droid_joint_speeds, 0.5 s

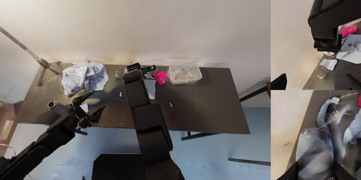R joints -43 -8 12 -51 -78 -58 -3, 643 -94 32, 64 -9 -76, -74 -34 -59, 39. L joints 14 -35 -42 115 -7 -4 -16, 404 64 188, 76 -64 -9, -52 -52 -68, 71. Camera 229 -97 659, 43 2 -90, 1 -100 -2

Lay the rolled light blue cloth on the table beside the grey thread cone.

[-0.05, 0.01, 0.03, -0.24, 0.02, -0.29, 0.06, 0.66, 0.00, 0.00, 0.00, 0.00, 0.00, 0.00, 0.00, 0.30]
